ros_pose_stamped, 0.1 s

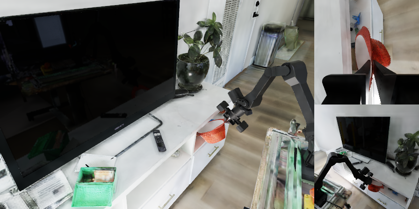R 333 -320 221, 35 -41 -84, -82 30 -49, 3. Camera 345 737 944, 31 -79 -54, -93 -38 2
pose: {position: {x: 0.3334, y: -0.3203, z: 0.2209}, orientation: {x: -0.521, y: 0.806, z: -0.279, w: 0.035}}
gripper: {position: 0.0028}

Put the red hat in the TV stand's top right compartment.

pose: {position: {x: 0.3405, y: -0.3262, z: 0.2089}, orientation: {x: -0.508, y: 0.804, z: -0.303, w: 0.059}}
gripper: {position: 0.0000}
